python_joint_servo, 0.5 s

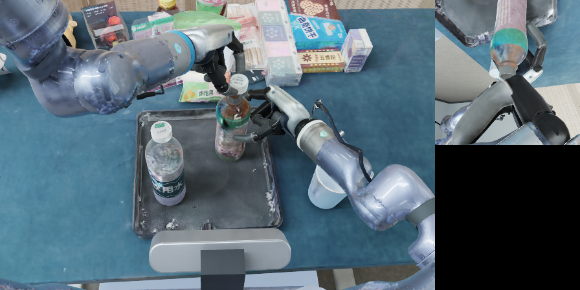R joints 0 -120 59 -105 -5 22 -85, 382 -52 119, -5 98 -21, 100 5 0, 58, tips -29 87 119, -52 139 133, -39 71 72, -53 67 67, -67 70 56. L joints -111 -63 6 -120 -4 52 0, 380 -44 233, -24 -66 -72, 94 -34 -1, 28, tips 13 95 115, 36 121 144, 40 64 97, 48 68 75, 62 72 65. Camera -28 18 715, 52 -5 -85, -3 -100 4
right.servo_j([0.004, -2.087, 1.034, -1.829, -0.081, 0.377, -1.488])
right.gripper.move(0.058)
right.move_thumb(-0.029, 0.087, 0.119)
right.move_index(-0.052, 0.139, 0.133)
right.move_middle(-0.039, 0.071, 0.072)
right.move_ring(-0.053, 0.067, 0.067)
right.move_little(-0.067, 0.070, 0.056)
left.servo_j([-1.937, -1.104, 0.100, -2.095, -0.078, 0.911, 0.007])
left.gripper.move(0.028)
left.move_thumb(0.013, 0.095, 0.115)
left.move_index(0.036, 0.121, 0.144)
left.move_middle(0.040, 0.064, 0.097)
left.move_ring(0.048, 0.068, 0.075)
left.move_little(0.062, 0.072, 0.065)

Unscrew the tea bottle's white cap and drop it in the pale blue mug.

right.servo_j([0.006, -2.083, 1.031, -1.830, -0.091, 0.378, -1.472])
right.gripper.move(0.012)
left.servo_j([-1.942, -1.091, 0.099, -2.100, -0.082, 0.903, 0.009])
left.gripper.move(0.000)
left.move_thumb(0.013, 0.094, 0.115)
